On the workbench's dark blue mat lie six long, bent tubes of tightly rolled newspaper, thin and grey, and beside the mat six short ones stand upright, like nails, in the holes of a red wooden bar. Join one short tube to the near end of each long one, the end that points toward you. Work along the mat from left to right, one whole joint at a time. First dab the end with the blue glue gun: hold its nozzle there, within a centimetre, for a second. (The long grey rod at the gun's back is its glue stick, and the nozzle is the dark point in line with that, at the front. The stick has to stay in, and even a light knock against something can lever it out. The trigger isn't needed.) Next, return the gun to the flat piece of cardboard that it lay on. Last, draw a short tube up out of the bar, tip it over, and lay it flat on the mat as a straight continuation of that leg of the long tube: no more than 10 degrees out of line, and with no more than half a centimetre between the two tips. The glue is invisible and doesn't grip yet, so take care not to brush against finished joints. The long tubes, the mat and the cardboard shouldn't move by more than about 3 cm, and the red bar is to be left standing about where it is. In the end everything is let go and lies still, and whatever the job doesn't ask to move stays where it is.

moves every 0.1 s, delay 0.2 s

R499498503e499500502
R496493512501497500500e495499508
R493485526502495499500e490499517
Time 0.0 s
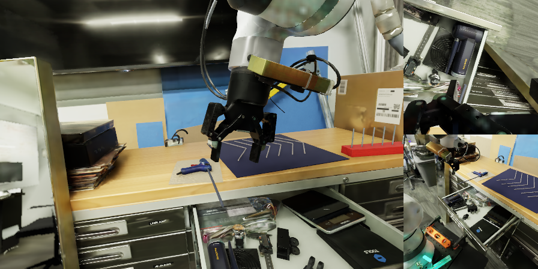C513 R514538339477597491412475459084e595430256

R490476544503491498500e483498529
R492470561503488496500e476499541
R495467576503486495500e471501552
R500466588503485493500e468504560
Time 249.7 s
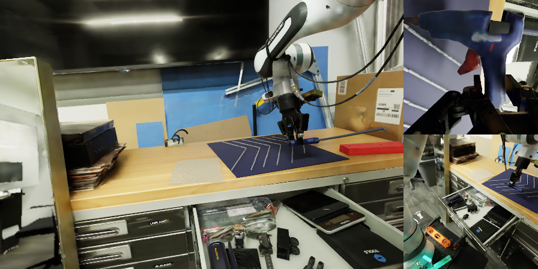C513 R580554418506594466529466411031e583460326

R455504492506503500490
R454502492506503501490
R454500491506503501490
R454499491506503501490
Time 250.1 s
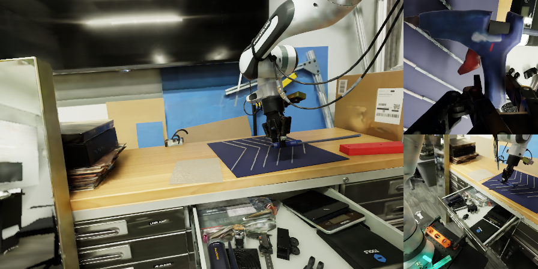C513 R565556418506595470530469410031e579459325

R454499491506503501490
R454500492506503501490
R455501492506503501490
R454501492506503500490
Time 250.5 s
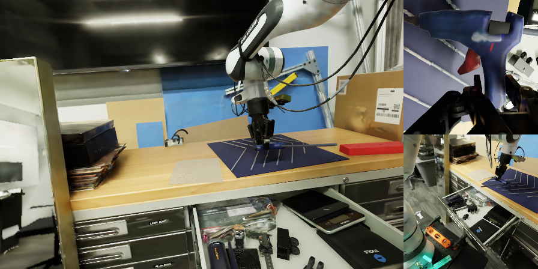C513 R550557417505597474530474408031e575458323

R454501492506503500490
R454501493506503500490
R454502494507503501490
R455503496507503501490
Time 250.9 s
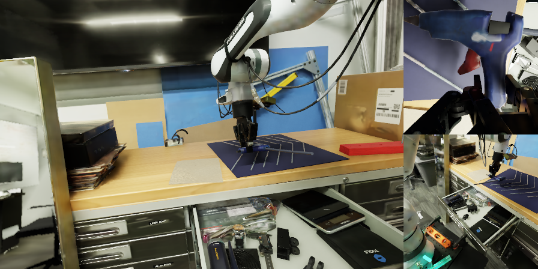C513 R536557416504598479530479407031e571458321

R456504496506502500490
R455505497506502500490
R454506499506502500490
R454506501507502500490
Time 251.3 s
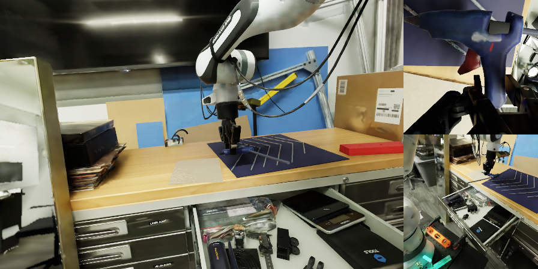C513 R521558415503599484530484406031e566458320

R454505503507502500490
R453504505507502499490
R454504506507502499490
R453506507507502499490
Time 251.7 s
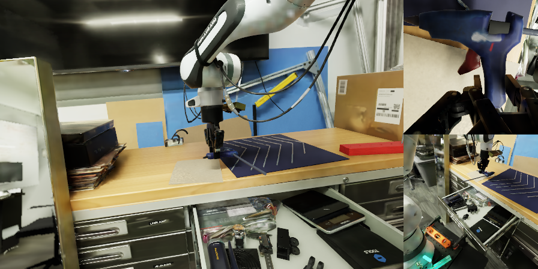C513 R507559413501599489530489405031e562460319

R453508508508502499490
R457508508508502499490
R467518509507502498490
R476527509505502498490
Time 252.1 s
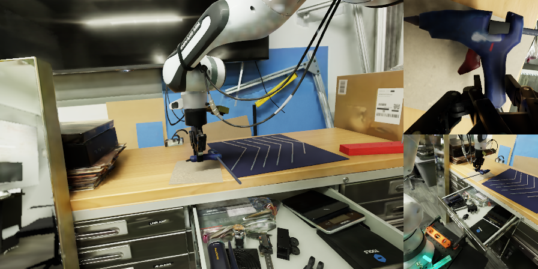C513 R493561412500600493530494405031e556464319

R487529509504502498490
R494527510504502499490
R498520509504502499490
R499514508503502499490
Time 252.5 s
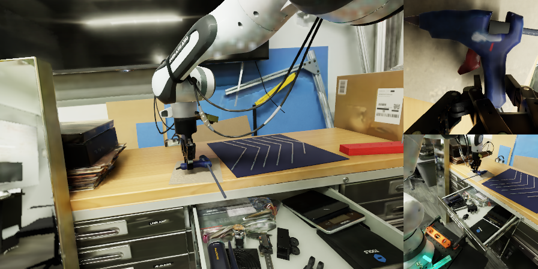C513 R485568412500600496530496405031e552468320

R500507507503502499490
R501505507503502499490
R501505507503502499490
R501505506503501499490
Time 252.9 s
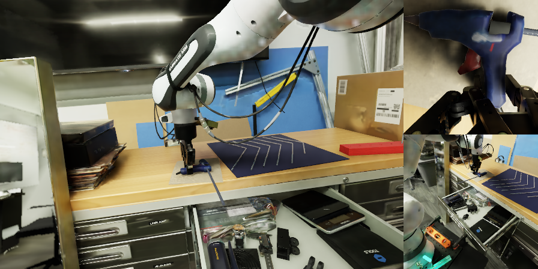C513 R485571413500600496529497404031e551470321

R501505506503501499520
R501505506503501499520
R501504504502501499520
R500503502501501499513
hold
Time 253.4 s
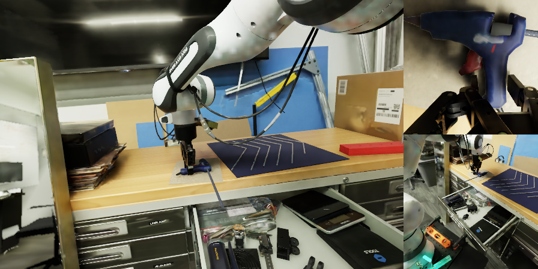C513 R485572414501600499529498404042e551471322

hold
hold
hold
hold
